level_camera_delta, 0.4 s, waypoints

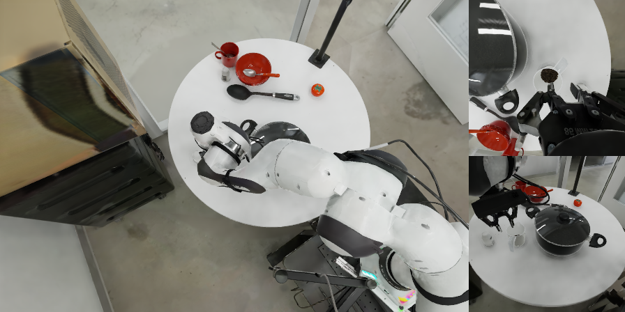R -57 1051 308, 10 99 2, -91 10 -41, 41. Camera 1170, 0 96 27, 100 0 0

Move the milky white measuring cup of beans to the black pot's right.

R498550500501500502501
